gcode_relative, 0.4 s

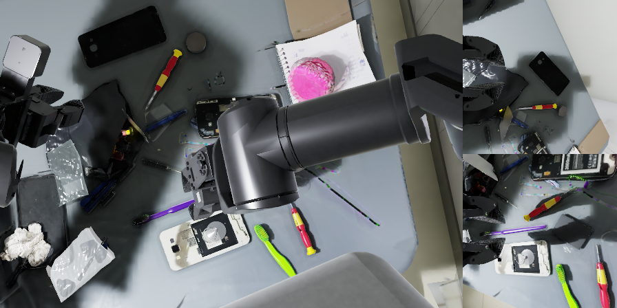R 325 86 56, -3 29 -96, -99 -11 0, 25. L 509 264 101, 42 -30 -86, -58 -82 0, 27. Camera 155 42 1146, 21 -3 -98, -14 -99 0

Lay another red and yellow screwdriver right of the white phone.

T1 G91 G1 X9.8 Y-11.9 Z2.7 A-4.2 B-0.5 C-29.0 S26.2
T2 G91 G1 X0.0 Y0.0 Z0.0 A0.0 B0.0 C0.0 S25.6
